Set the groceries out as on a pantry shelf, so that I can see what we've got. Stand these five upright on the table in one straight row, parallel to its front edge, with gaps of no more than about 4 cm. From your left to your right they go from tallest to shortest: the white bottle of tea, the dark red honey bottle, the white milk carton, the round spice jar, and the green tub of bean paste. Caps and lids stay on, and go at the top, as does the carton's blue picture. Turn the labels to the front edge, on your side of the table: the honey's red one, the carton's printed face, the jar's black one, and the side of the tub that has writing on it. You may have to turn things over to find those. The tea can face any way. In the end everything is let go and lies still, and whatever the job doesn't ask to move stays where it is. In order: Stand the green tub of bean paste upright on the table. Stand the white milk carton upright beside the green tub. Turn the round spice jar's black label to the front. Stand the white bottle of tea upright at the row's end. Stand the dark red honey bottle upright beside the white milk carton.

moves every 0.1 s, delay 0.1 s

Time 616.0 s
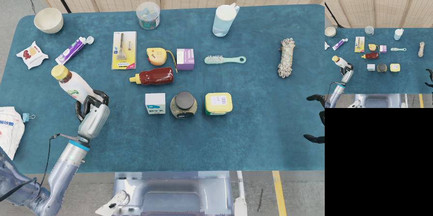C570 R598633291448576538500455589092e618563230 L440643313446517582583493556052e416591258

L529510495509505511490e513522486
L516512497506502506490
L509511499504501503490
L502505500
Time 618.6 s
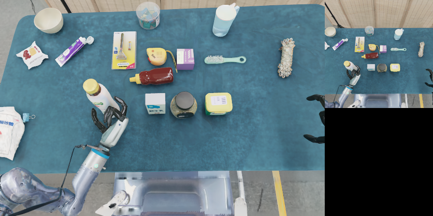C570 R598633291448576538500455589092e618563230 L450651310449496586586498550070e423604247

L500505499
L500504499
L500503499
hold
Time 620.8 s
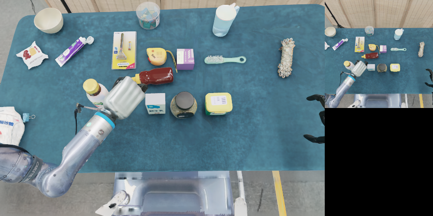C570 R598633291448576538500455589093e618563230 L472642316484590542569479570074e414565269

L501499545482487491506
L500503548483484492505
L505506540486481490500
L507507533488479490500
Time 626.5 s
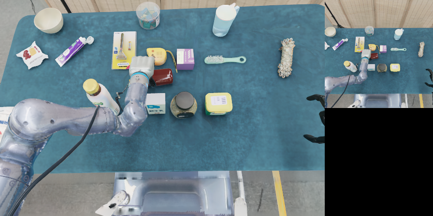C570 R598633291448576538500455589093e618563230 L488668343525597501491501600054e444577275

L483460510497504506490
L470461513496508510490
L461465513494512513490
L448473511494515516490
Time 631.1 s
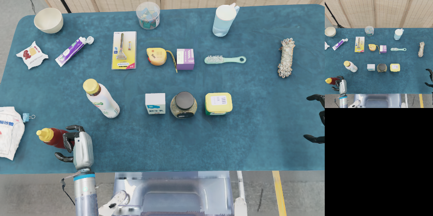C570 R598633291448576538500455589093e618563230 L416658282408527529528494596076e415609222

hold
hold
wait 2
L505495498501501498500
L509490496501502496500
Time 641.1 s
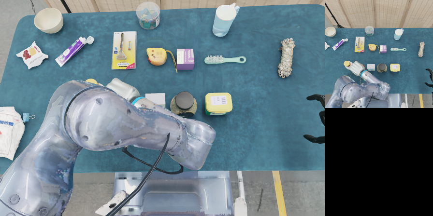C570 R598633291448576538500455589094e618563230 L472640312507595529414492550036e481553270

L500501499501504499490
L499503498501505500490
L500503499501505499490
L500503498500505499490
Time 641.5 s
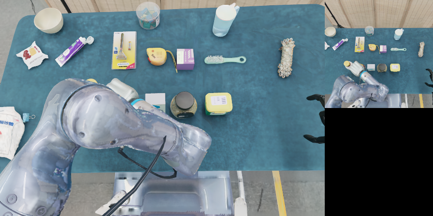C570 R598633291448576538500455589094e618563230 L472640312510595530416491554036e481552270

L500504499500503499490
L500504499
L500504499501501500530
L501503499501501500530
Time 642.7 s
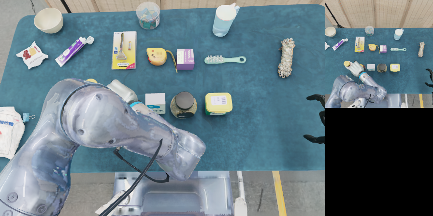C570 R598633291448576538500455589094e618563230 L471642312511595531418491557054e480552271

hold
L500489501500499500500
L500477503499497500500
L499463514499494500500
L500455524499492499500
L496451535502493499507
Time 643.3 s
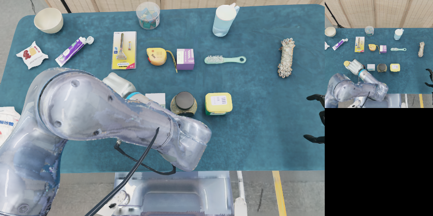C570 R598633291448576538500455589094e618563230 L471632315509596528415493553054e477546272

L491452540504494499507
L482461538507501500513
L476469535509506500511
L469480526509512501515
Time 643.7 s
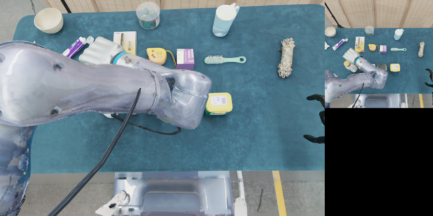C570 R598633291448576538500455589094e618563230 L466615329509593534414490550065e469537273

L467483523511515501511
L462491515510519502514
L460494512511521501511
L460499503510520501513
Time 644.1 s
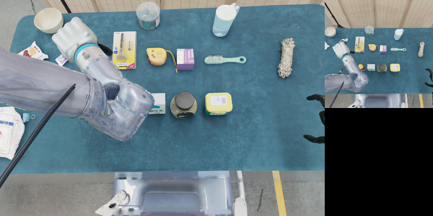C570 R598633291448576538500455589094e618563230 L454609339519586547427480566080e454530275

L464501498509518501509
L468504493507517502509
L468504490507515502506
L468506483507514502505
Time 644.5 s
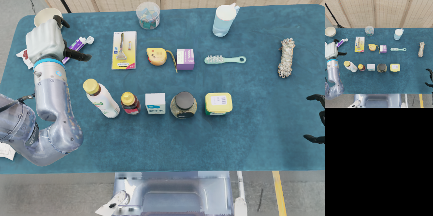C570 R598633291448576538500455589094e618563230 L441609338533579552446471579090e436533275

L468508477507513502500
L469512468506511503500
L470513462505510504500
L474513459505508504500
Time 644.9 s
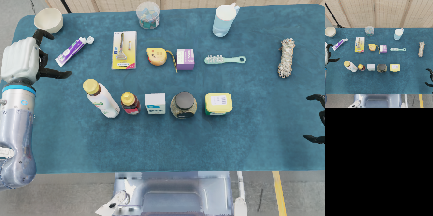C570 R598633291448576538500455589094e618563230 L428612328540575553461462584091e422545274

L477513458505507505500
L484511466504505504500
L488508474502503503500e473520480
L490507475502503503500e464513470
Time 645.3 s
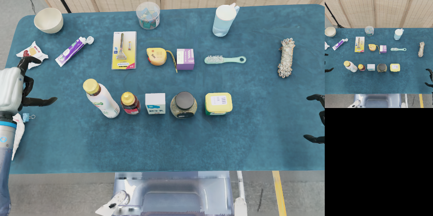C570 R598633291448576538500455589094e618563230 L420617313540574554470455584091e410559268

L487507472503502502500
L489506475503501502500
L492505479503501502500
L496502489
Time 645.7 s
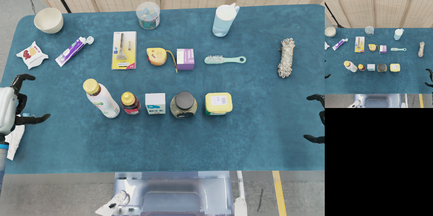C570 R598633291448576538500455589094e618563230 L416620303539574555475451584091e399564258

L498501496
hold
hold
hold
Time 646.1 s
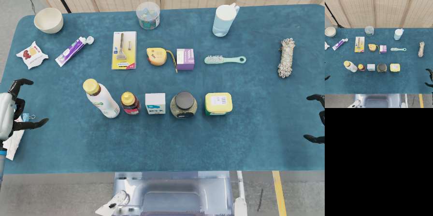C570 R598633291448576538500455589094e618563230 L415620301539574555475451583091e397565254

hold
hold
hold
hold
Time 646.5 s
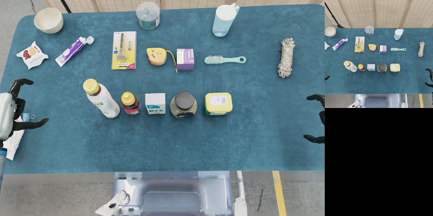C570 R598633291448576538500455589094e618563230 L415620301539574556475450583092e397565254

hold
hold
hold
hold
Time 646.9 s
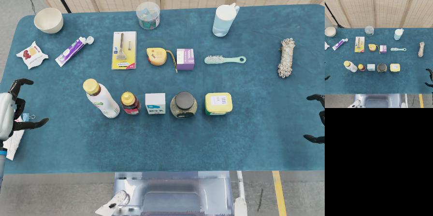C570 R598633291448576538500455589094e618563230 L415620301539574556475450583092e397565254

hold
hold
hold
hold
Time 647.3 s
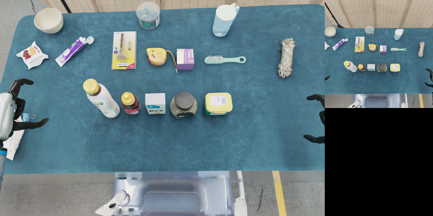C570 R598633291448576538500455589094e618563230 L415620301539574556475450583092e397565254

done
